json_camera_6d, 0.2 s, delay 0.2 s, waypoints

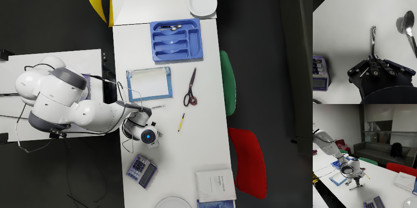R -40 176 1104, 0 7 100, 44 -89 6, 7. Camera 1136, 1 -6 -100
{"arm": {"position": [-0.040, 0.176, 1.104], "rotation": [-0.896, -0.443, 0.031, 0.444, -0.894, 0.062], "gripper": 0.007}}

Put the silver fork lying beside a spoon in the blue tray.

{"arm": {"position": [-0.038, 0.156, 1.047], "rotation": [-0.895, -0.445, 0.021, 0.446, -0.893, 0.063], "gripper": 0.001}}
